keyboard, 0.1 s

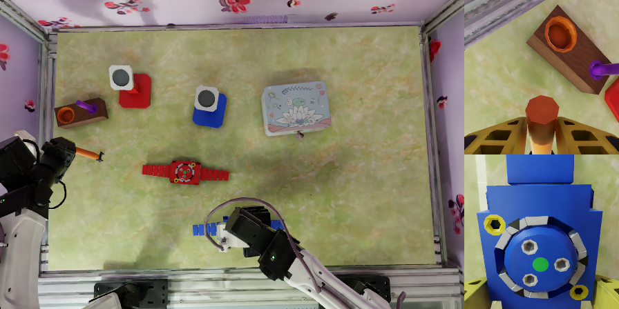R 44 809 -125, -22 97 3, -6 -4 100, 66. L -431 750 85, -17 83 53, 58 -35 73, 19. Camera 862, 0 100 9, 100 0 0

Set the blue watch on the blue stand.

R> x14 L> a2 r2 i1 e2 j3 x15
